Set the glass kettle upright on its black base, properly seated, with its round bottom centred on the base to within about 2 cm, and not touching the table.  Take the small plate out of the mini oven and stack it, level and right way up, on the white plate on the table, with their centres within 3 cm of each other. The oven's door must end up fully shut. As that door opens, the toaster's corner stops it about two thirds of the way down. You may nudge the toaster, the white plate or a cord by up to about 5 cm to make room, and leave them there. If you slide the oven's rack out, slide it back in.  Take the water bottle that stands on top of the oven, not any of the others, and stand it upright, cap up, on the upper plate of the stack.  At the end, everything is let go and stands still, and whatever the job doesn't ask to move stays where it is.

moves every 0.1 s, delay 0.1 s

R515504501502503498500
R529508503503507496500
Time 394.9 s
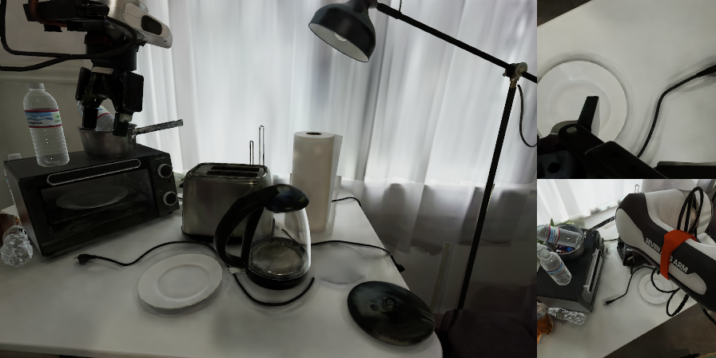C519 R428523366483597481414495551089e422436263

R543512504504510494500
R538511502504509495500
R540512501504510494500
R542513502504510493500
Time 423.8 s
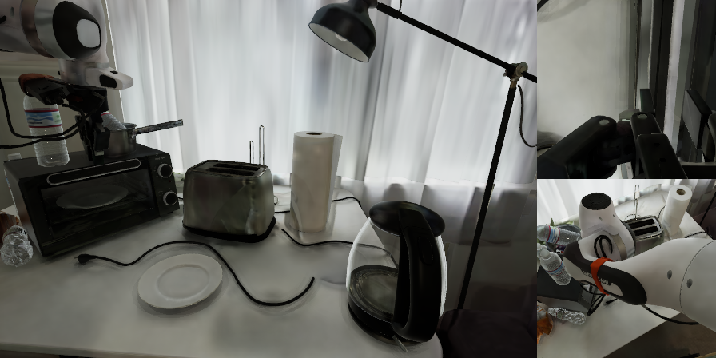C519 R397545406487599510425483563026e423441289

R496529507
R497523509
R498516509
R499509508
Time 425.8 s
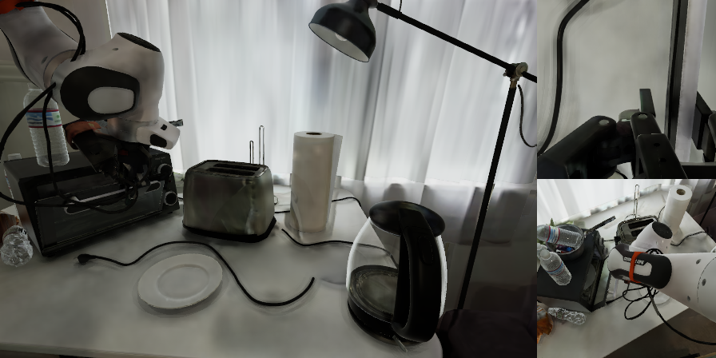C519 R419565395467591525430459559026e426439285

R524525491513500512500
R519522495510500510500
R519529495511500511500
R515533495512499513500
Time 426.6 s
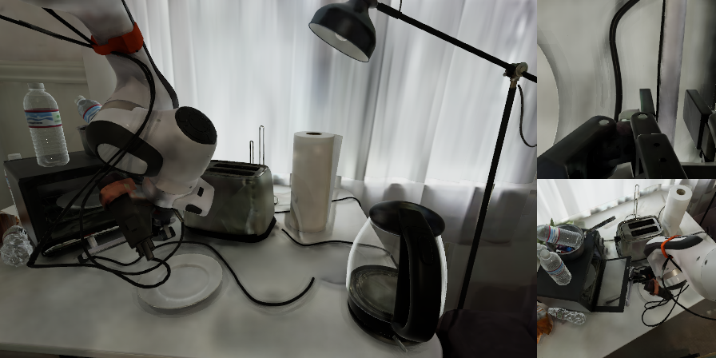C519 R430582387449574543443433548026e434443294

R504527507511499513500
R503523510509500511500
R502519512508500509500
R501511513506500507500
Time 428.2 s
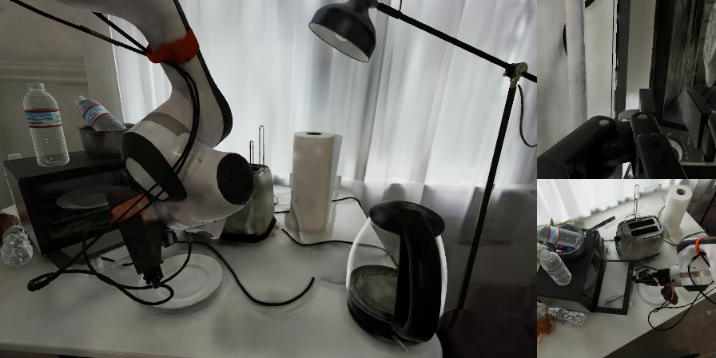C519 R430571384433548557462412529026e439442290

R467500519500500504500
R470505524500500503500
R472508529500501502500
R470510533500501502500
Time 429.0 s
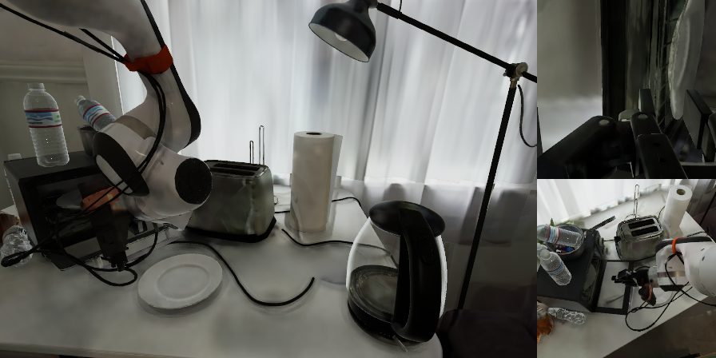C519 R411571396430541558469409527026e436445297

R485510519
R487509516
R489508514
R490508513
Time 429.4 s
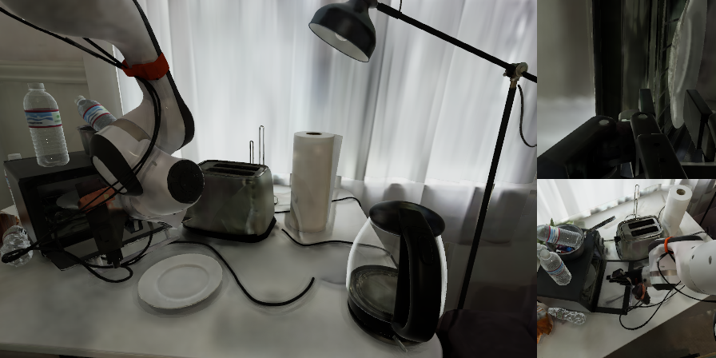C519 R407572400430541558469409527026e436447301

R491507512
R491507512
R491507512
R493506510
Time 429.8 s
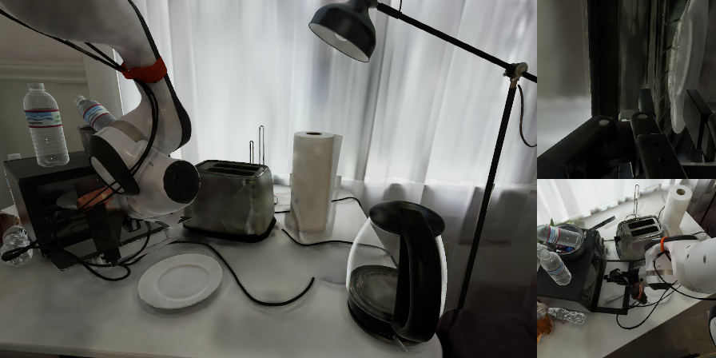C519 R404573402430541558469409527026e436448302

R495506508
R497505506
R498505505
R498504504
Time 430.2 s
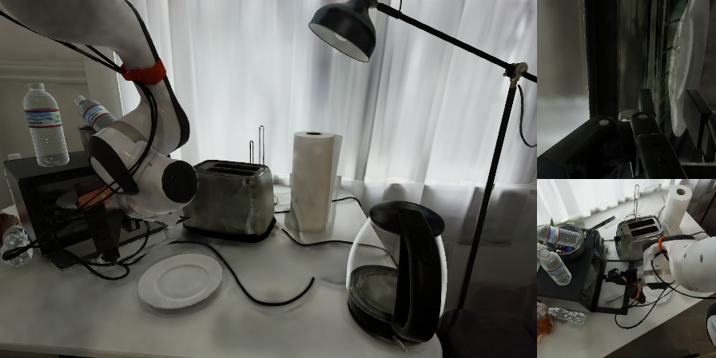C519 R404574404430541558469409527026e436448303

R498504504
R497503504
R498502503
R499501502
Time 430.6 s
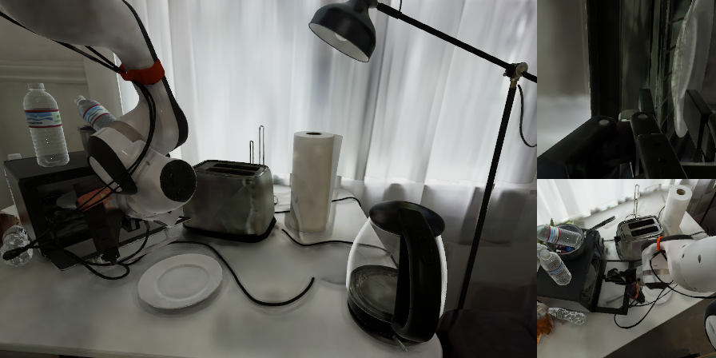C519 R403574404430542558468409527026e435448304

hold
hold
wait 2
R493499506
R484499513
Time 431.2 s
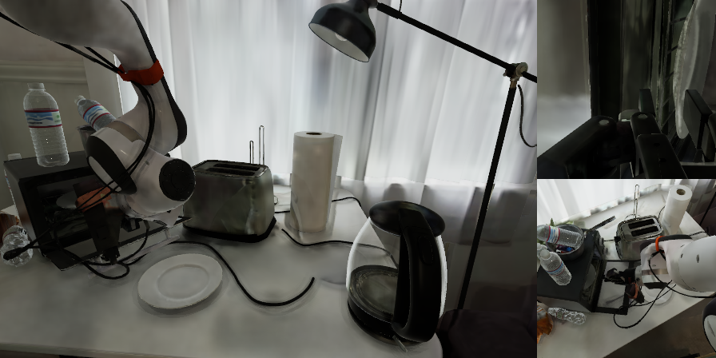C519 R403575405431543558467410528026e435449305

R474499521
R467500525
R470501523
R476502520
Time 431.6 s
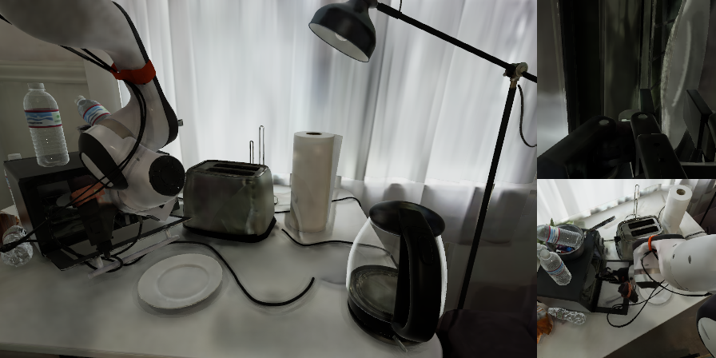C519 R396574410431542558467409527026e434450307

R487502513
R495502508
R499501504
hold
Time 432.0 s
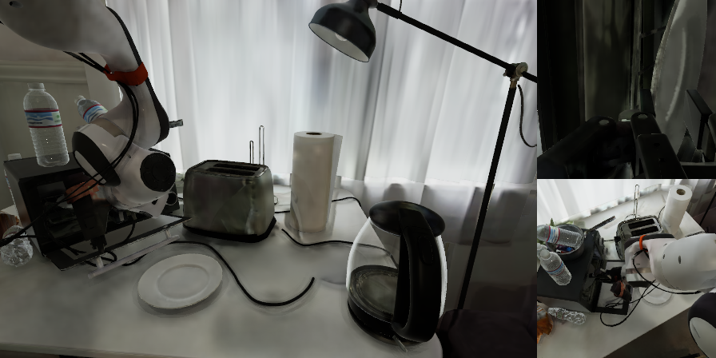C519 R391574414430543558467410527026e432451309

hold
hold
R500500500500500500475
R500500500500500500475
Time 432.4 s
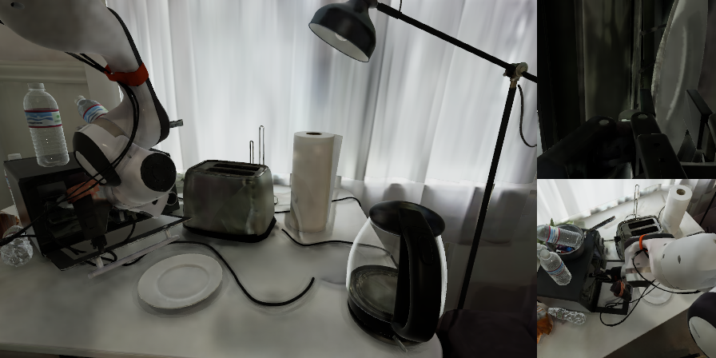C519 R391574414431543558467410528024e432452309

R500500500500500500478
R500500500500500500488
hold
hold
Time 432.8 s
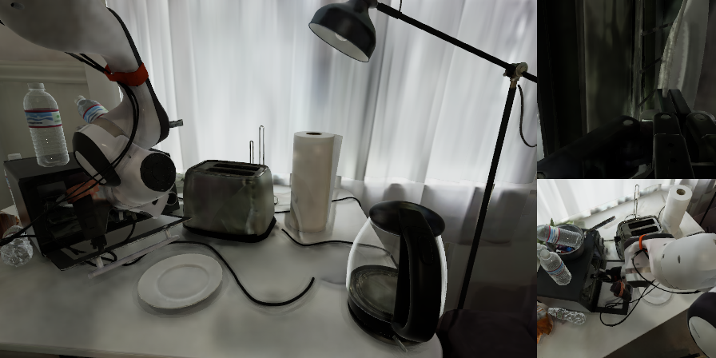C519 R391575414431543558467410528004e432452309

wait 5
R501493500
R502488499
R510478492
R517469485
R527471474
R533476464
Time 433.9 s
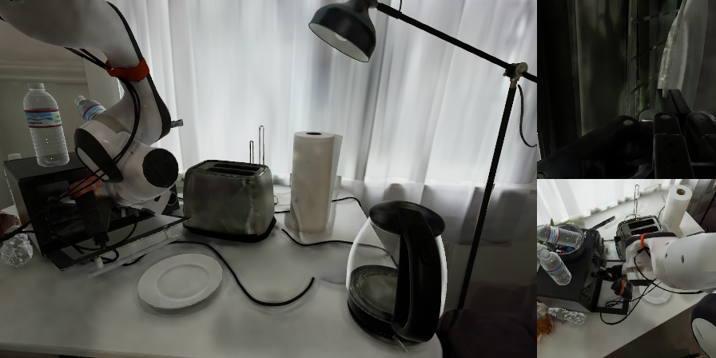C519 R394572414432543559468410528004e433450307

R536482457
R527486462501497502497
R525487461501497503497
R525487461501497503497
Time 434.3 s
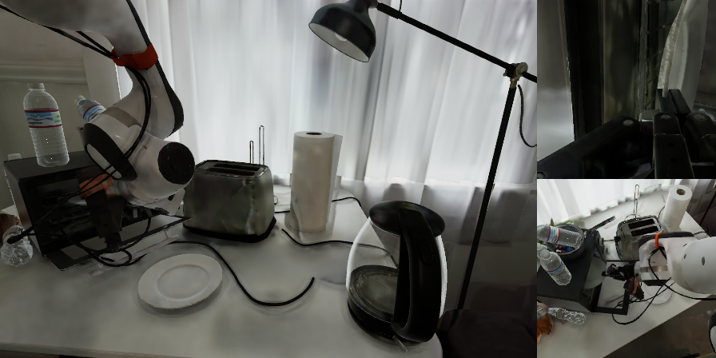C519 R405570407433545559466410529004e434447301

R529487458502497502497
R523486464502498502497
R524485464502498502497
R524485462502497502497
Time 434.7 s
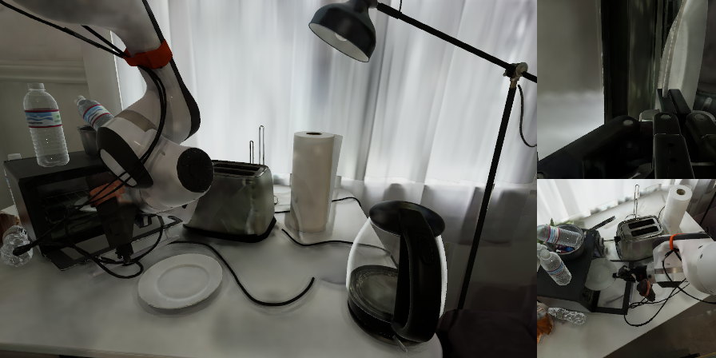C519 R415570399433545559467411530004e436445297

R528486459503497502497
R522486465503497502497
R523486465503497502497
R524486464503497502497
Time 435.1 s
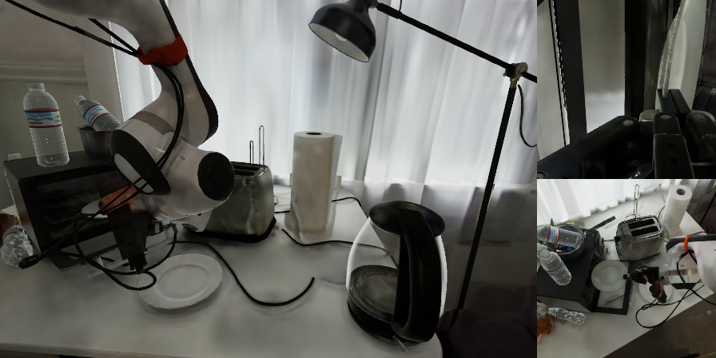C519 R424570391432545559467411530004e438443293

R527486461503497501497
R521486467503498502497
R523486467503498501497
R524486466503497501497
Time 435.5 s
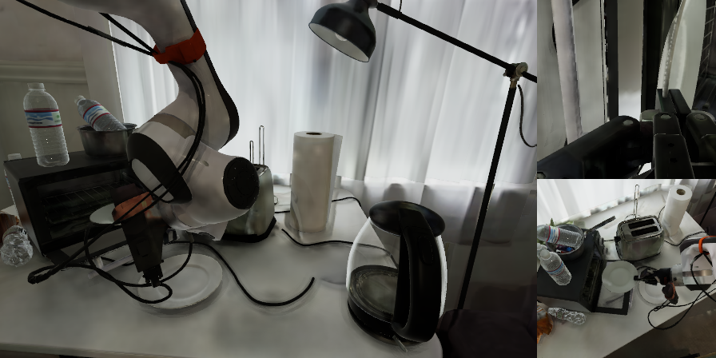C519 R434570383433545558467411531004e440443290

R528487464503497501497
R522486469503497502497
R523487469503497501497
R524488469502497501497
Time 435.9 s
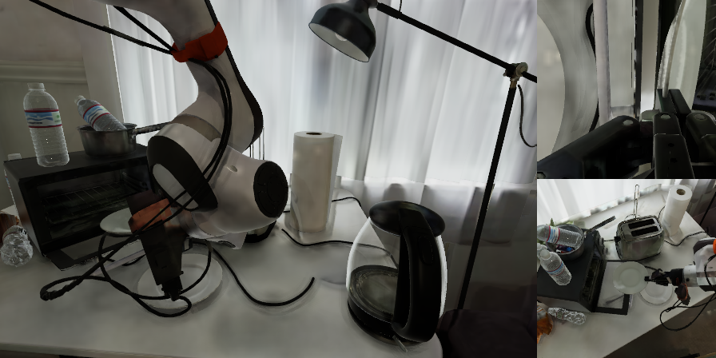C519 R444570376433546558466411531004e442442287

R528488467502497501497
R522487473503497501497
R525487474503498501497
R527488474503497501497
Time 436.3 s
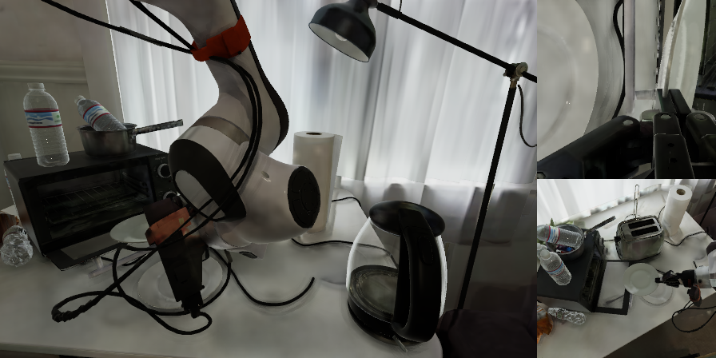C519 R453571368433548557465412532004e445442285

R531488472502497501497
R525489477502497501497
R526495477502497501497
R526502476502497502497
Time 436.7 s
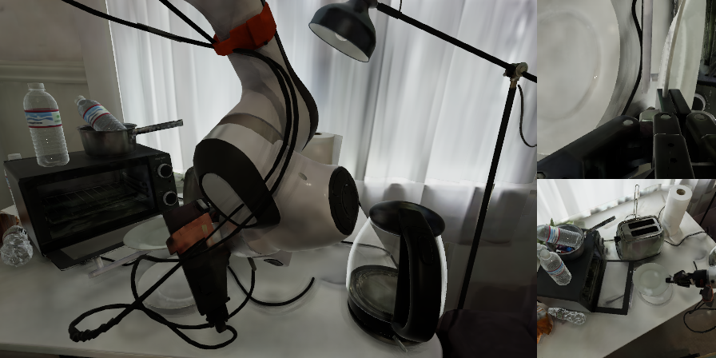C519 R464570362435549558463413533004e447442284

R526506476502496502497
R516518483502496502497
R505524491502496502497
R495527497502496503497
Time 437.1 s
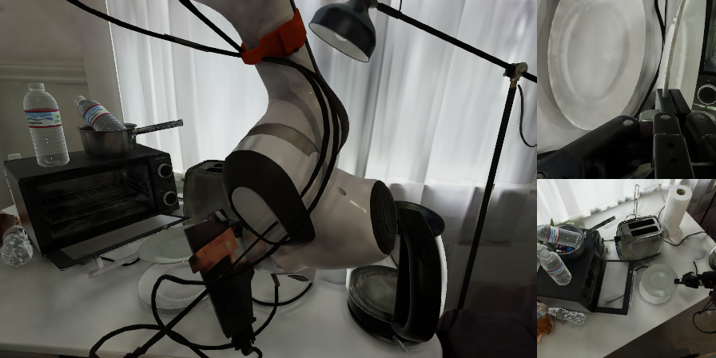C519 R472574356435550557462414534004e452444285

R492519500502496503497
R493516503503498502497
R494512505503498502497
R495510505503499501497
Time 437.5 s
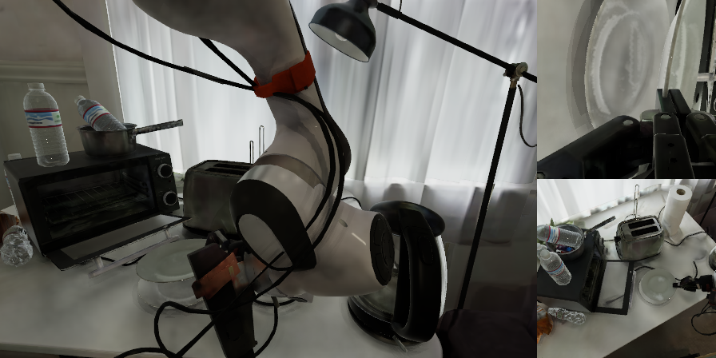C519 R470582355433550555463413534004e457448290

R495509505503499501497
R495507504503499500497
R496507504503499500497
R496506503
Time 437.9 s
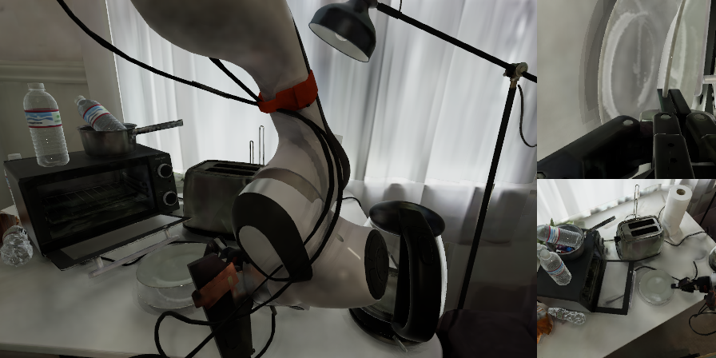C519 R470586356433549556464413533004e459450293

R496506503
R496506503
R496503502
R497500502
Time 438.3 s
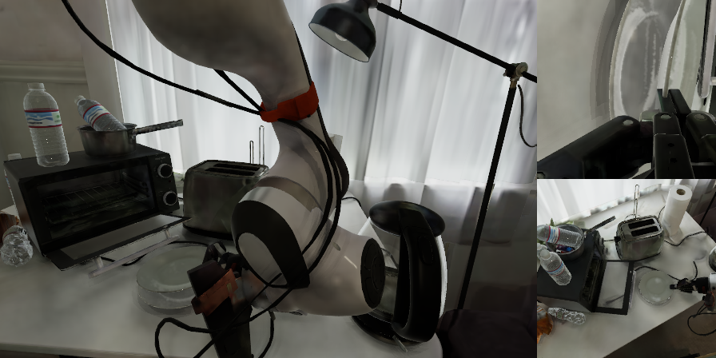C519 R469588357433549556464413533004e460452295

R497498502
R497497502
R497496502
R497497501
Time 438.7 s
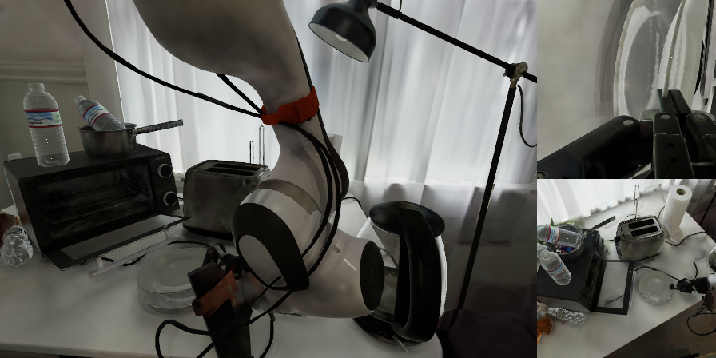C519 R469589357433549556464413533004e461452295

R497497501
R497497500
R498497499
R499497498
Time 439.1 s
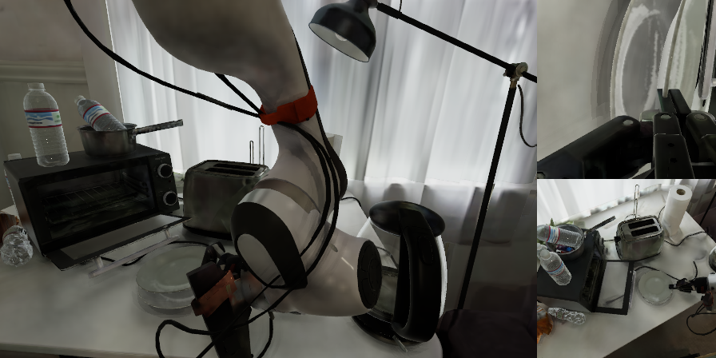C519 R469589358433548556463412531004e461452295

R499497498
R499497498
R498497499
R498498499
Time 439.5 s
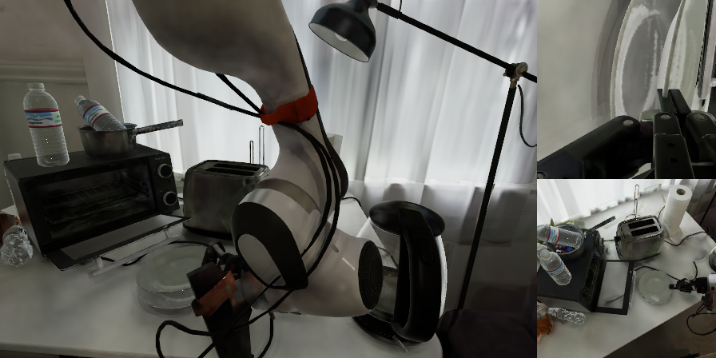C519 R469588357433548556463412531004e461452295

R498498499
R499499499
R499499500
hold
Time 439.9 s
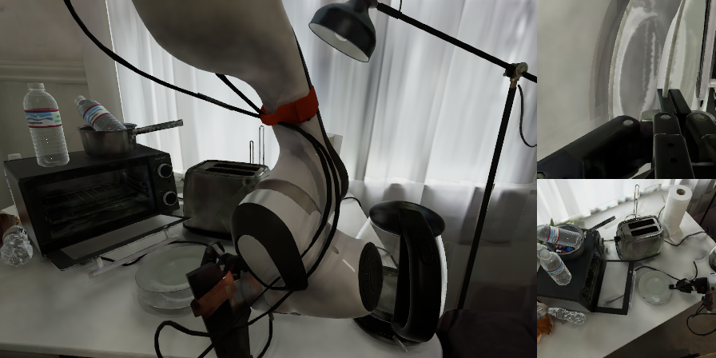C519 R468588357432548556464412531004e461452295

hold
R500502500
R500505500
R500508500
R501511500
R501511500
R501510500
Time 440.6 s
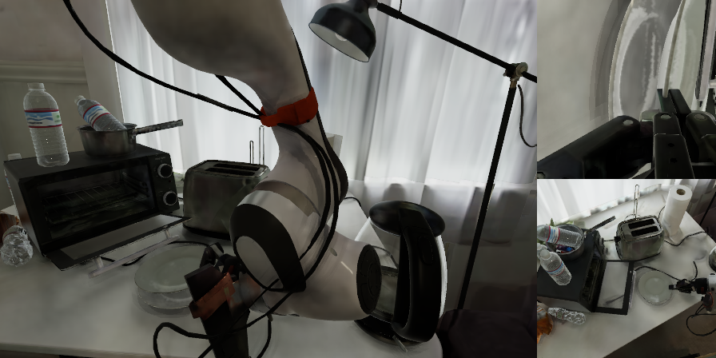C519 R468589357433547557464412530004e461452296

R502509500
R502508501
R502507501499500499514
R502507501499500499511
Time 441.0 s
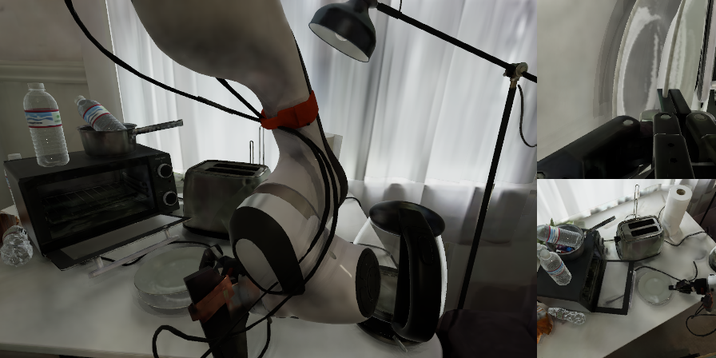C519 R468589357432547557464412530005e461453296

R502507501499499499509
R502507501
R503506501
R502505501
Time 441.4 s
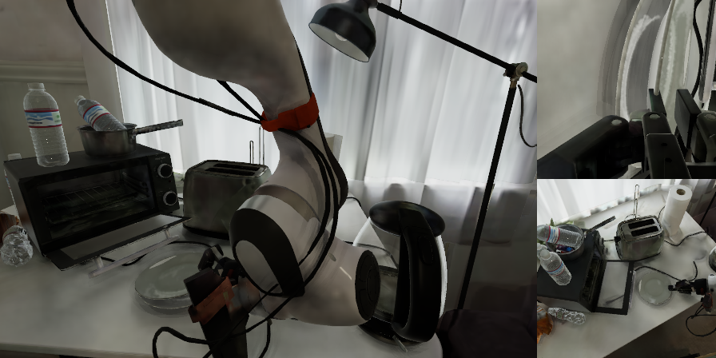C519 R468590357432547557464412530015e461453296

R502504501
R501502501
hold
hold
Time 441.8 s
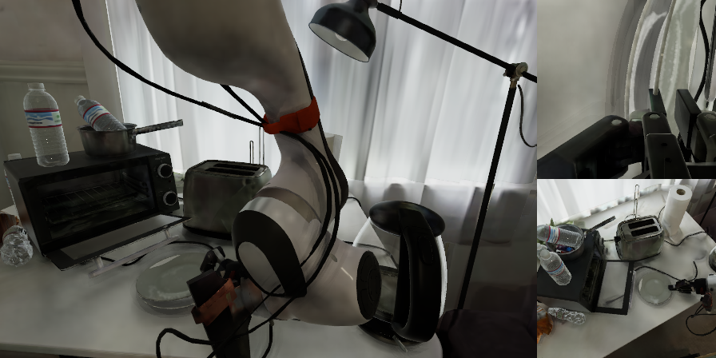C519 R469591357433548556463412531015e462454297

R499500499496500496500
R499500498492500492500
R498498498489500489500
R497495497487501487500
